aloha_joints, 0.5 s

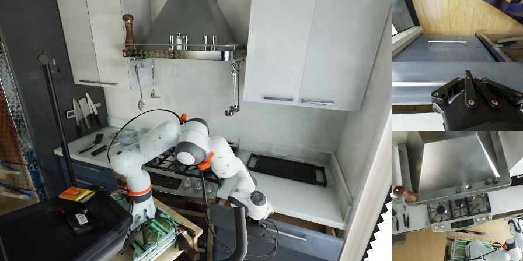R joints -80 52 25 -112 19 162 -102, 387 -453 -93, 37 17 -91, -35 94 3, 0. Camera -502 -835 857, 69 62 -38, 67 -74 0
[-1.388, 0.912, 0.435, -1.963, 0.328, 2.825, -1.780, 0.00]

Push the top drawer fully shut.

[-1.256, 0.966, 0.444, -1.868, 0.337, 2.874, -1.671, 0.00]
